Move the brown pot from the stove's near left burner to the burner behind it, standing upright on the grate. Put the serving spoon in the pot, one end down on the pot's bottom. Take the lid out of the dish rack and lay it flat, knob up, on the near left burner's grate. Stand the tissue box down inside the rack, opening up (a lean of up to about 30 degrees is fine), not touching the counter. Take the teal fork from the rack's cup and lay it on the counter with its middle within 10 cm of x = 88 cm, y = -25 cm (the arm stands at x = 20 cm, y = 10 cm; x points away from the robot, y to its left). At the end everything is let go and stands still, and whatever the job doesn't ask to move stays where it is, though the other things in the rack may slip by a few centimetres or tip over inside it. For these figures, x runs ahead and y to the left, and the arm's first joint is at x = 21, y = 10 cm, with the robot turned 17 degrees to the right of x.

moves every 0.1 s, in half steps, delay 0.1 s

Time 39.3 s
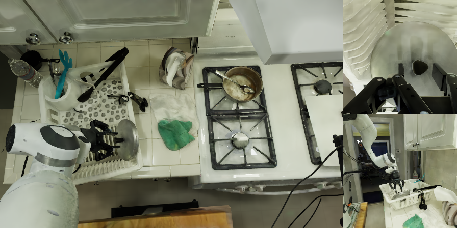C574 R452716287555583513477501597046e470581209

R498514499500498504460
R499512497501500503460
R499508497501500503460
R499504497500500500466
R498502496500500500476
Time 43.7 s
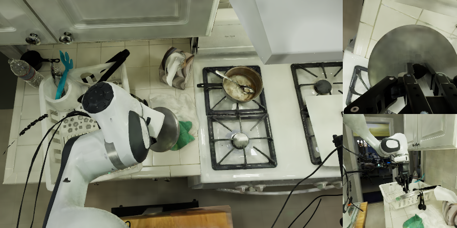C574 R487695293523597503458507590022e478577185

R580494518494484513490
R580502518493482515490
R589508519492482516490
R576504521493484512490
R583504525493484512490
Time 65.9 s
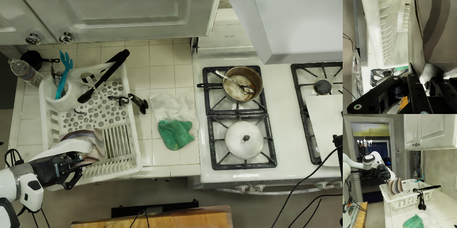C574 R433701267562572531473482595013e422641130

R486544515
R484538514
R484534514
R484530514
R486530515
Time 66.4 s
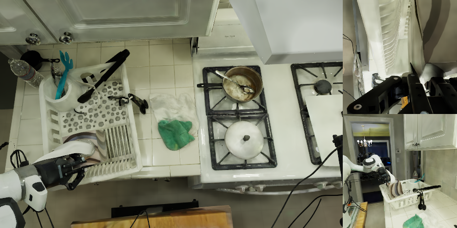C574 R433707267563570532474481595013e421642131

R486530515
R488530516
R488526516
R489520514
R489516514
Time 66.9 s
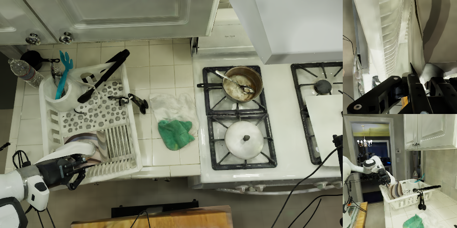C574 R433710267564570532474480595013e421643131

R489514514
R489514514
R489514514
R490512513
R494508510498502499537
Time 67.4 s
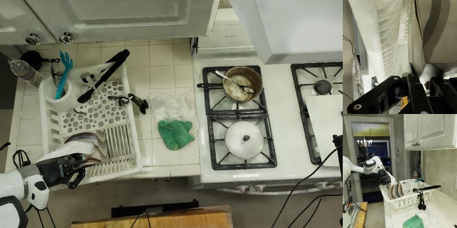C574 R432712268564570532474480595013e420643132

R497504505498502499537
R498500499500500500536
R500500496498500499527
R501500491498500499519
R502500492498500499510
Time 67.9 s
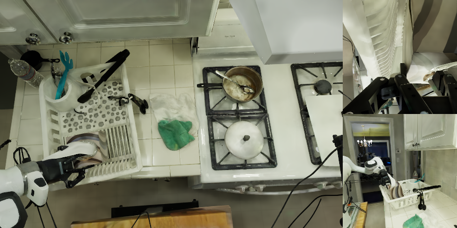C574 R431712270564570532475480595050e418643134

R502498492
R502498492
R504498493
R503496495
R505496496
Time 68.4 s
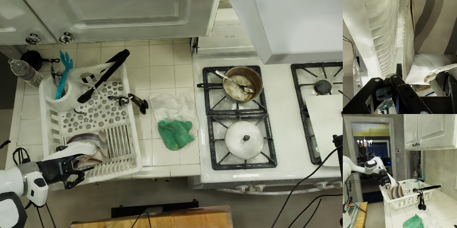C574 R430712269564570531475481595051e418643134

R505496496
R507498497
R505498496
R504498498
hold
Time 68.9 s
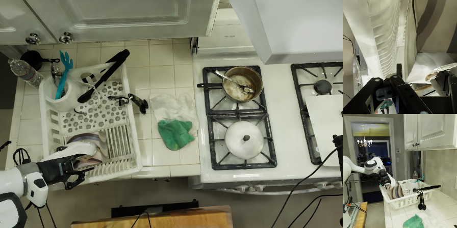C574 R431712269564570531475481595051e418643134

hold
hold
R485480493
R472462488
R448434482
R427414477501496503500
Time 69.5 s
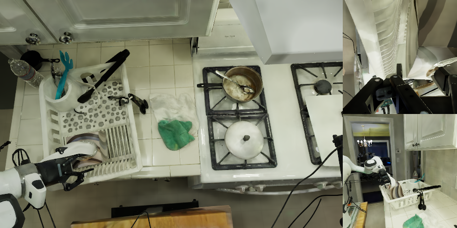C574 R430709268565569531475481595051e419642133

R426408518500484500500
R433412560498472499500
R457436591497466498493
R474456608495464497493
R487472618494464494495
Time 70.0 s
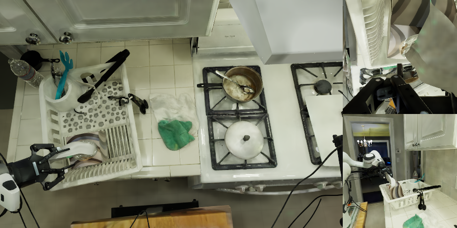C574 R420693274560569541463479590043e420638134

R489482594494472494500e468470556
R486484592494470494500e470468557
R479486592493468496500
R475486602493462496500
R477492584495468497500
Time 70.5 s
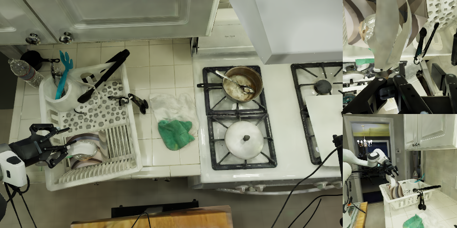C574 R420689288555568548450481584044e416634141

R476498589495468497493
R471502594493468496493
R464504605494464494495
R469504589495470497500
R465510591495470497500
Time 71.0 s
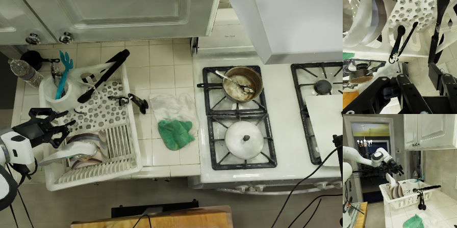C574 R418688305548567557436483575037e412629152

R459516594495468497500
R450520601495464497500
R456520583494470499500
R453526584494472499495
R448530585494472499495
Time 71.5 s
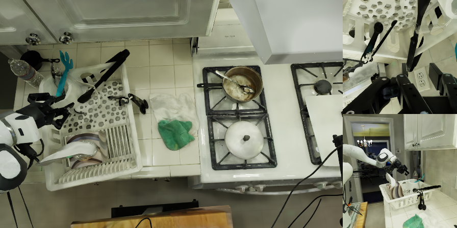C574 R414689318540567562426484565036e409625164

R441536593494468499495e490480601
R449532579494474499500e492484586
R453534581494474499500
R451534580492472498500
R449536579492472498500
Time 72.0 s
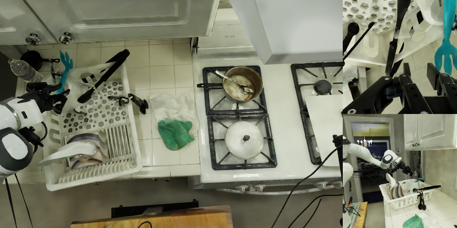C574 R408694330533568566419485557031e407624176

R453534574492474498500
R466526556495480497500
R471524548495480497500
R473524540496482495500
R474528536496482495500
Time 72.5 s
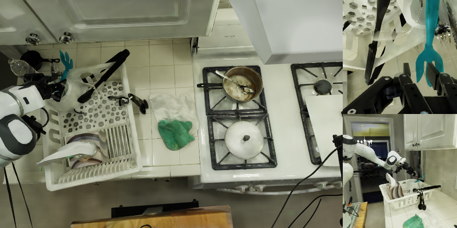C574 R401697340526569568414485549031e407623187

R477528533494484494500
R481526531494484494500
R484524530494486494500
R487524529496486495500
R487526529495486497500
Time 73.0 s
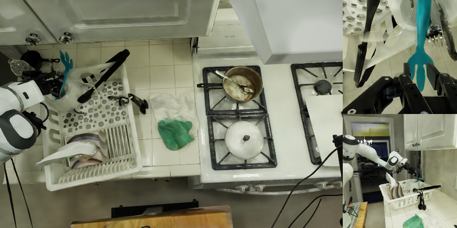C574 R399698344524569568412485545031e407623191

R487526525495486497500
R491524518496488495500
R493522515496490495500
R495520509494490494500
R495522509494490494500
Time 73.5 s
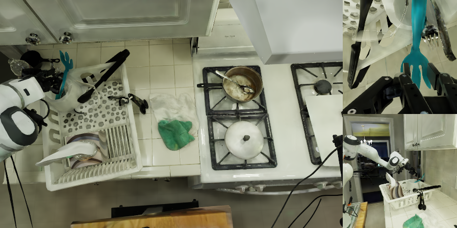C574 R397699346522569569411485544031e407623194

R498522508494492494500
R499520509496494495500
R500512507
R500506504
hold
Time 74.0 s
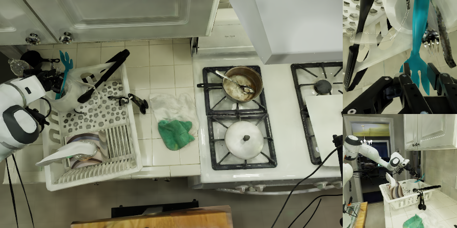C574 R397701347522570568410488541031e407624196

hold
hold
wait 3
R505518510500502500495
R507534523500504500495
R508534526
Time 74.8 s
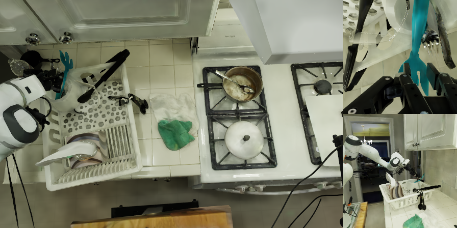C574 R397703347521571568409489541026e407624197

R509536536
R508534537504504500500
R505536538504504500500
R504534535504504500500
R505530531504506500500
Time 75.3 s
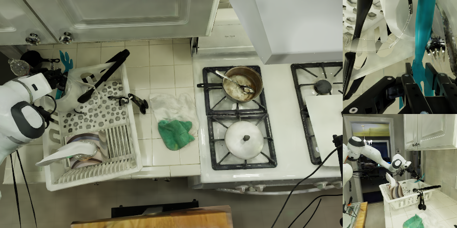C574 R398708351521572566410489541026e407626202

R504528528504506500500
R502524524504506500500
R503524523504506500500
R503524523506506501500
R504524521506506501500
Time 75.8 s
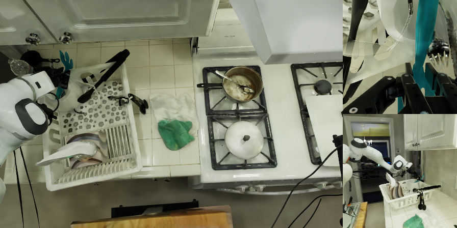C574 R399711354522571567410489541026e407629205

R506520518506506501500
R503518514504506500500
R502514513503504502500
R501512510503504502500
R501512510503504502500
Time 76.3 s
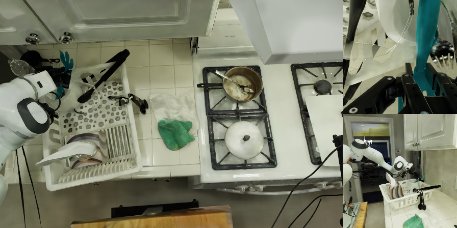C574 R399712355522571567410489542026e406631206

R502510508503504502500
R502510508503504502474
R502508508504504500474
R501506505503502499476
R503504502501502498483
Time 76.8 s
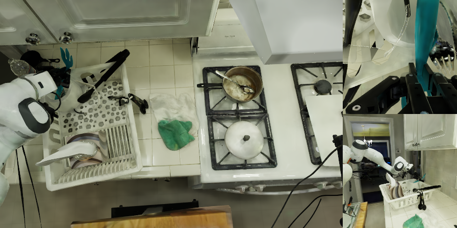C574 R399713356522570568411487543016e406632207

R507504500499500497485
R507504500499500497485
R507504500499500497485
R507504500
R507504500
R507504500
R507504500
R507502500
R507502500
R507502500
R507502500
R507502500
R507502500
R507502500
R507502500
R507502500
R507502500
R507502500
R507502500
R507502500
R510486503
R512470507
R517442515
R521414522
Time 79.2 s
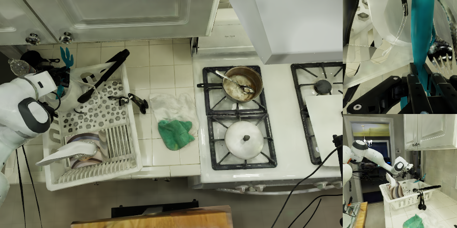C574 R399712358523569568411487543010e406632207

R526394516497498498491
R529382506493494496491
R542402474487488494491
R553422443484484492491
R562444418482480491491
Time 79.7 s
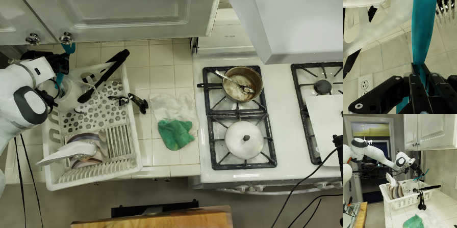C574 R405697363524567571410488542010e408628207

R571464403480478490491
R577476397479476492491
R581484397479474492491
R561490415482480496491
R565496425479480499491
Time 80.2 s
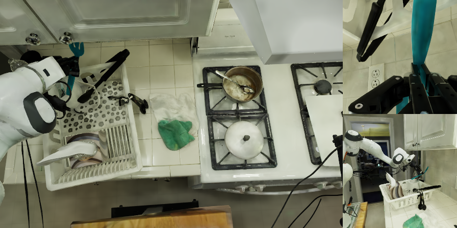C574 R418689354523569569406496535010e414614201

R570502435480480502491e595390494
R584502439478480501491
R564504448482482503491
R565506455480482506491
R565510462479482508491
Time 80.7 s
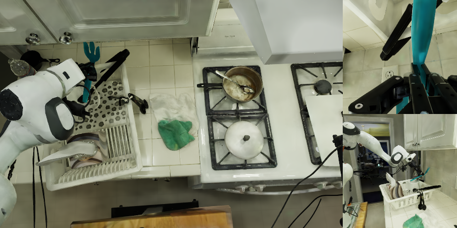C574 R433689348521573565404501530010e424602201

R578512468479482508491
R562510472483484508491
R563510473483484508491
R561512474482482510491
R569516474480480509491
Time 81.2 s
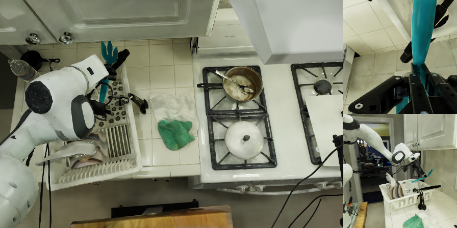C574 R447689347519577560404502527010e434594205

R549516474485482510491
R551518477485482510491
R550520479487482511491
R560526483485482510491
R544520482488484509491
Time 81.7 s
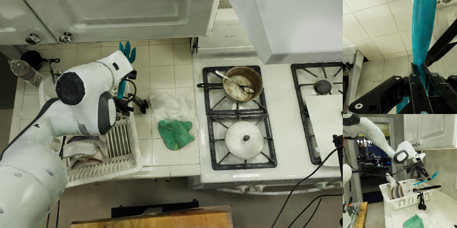C574 R462691347516582555403503524010e445589211

R546522490490486508491
R543524498492488509491
R551532505491488506491
R537520504494490506491
R535522512497492505491
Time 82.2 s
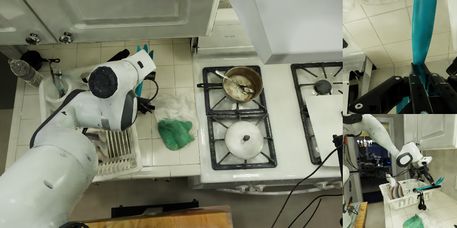C574 R477699348514586550403502522010e456589219

R530528520499494506491
R534540528500496504491
R528532524
R533540530500498500491
R531548538503500499491
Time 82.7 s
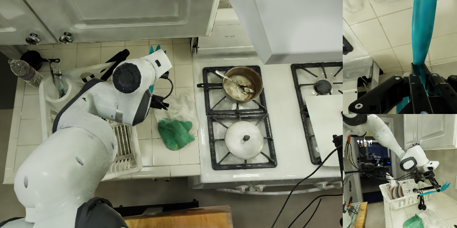C574 R486705352512586549403500524010e461592228

R536556545503500499491
R527544537
R532546540502500497491
R531546545504500498491
R534550551504502498491
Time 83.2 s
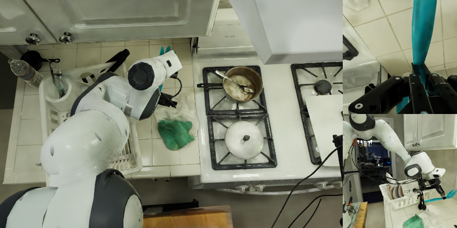C574 R494715358514586549404499529010e463599238

R526538542
R523542547499500497491
R518548551496498500491
R513550555495498501491e513554548
R502560558482498506491
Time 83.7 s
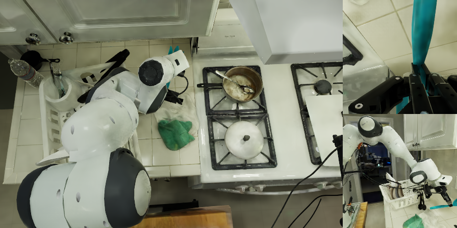C574 R501726365516587547405500532010e465608247

R492560556476498509491
R484550553473498509491
R482538550475496506491
R484530542476496504491
R486522534480496502491
